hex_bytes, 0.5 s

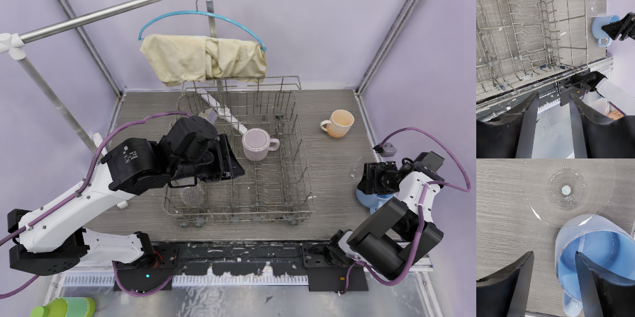R 432 766 329, -14 82 56, 99 8 13, 50. L -19 529 268, 56 67 49, 81 -58 -12, 37. Camera 856, -1 87 50, 100 1 0

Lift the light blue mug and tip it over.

7D27E383F8197E3810700800800800800800800953
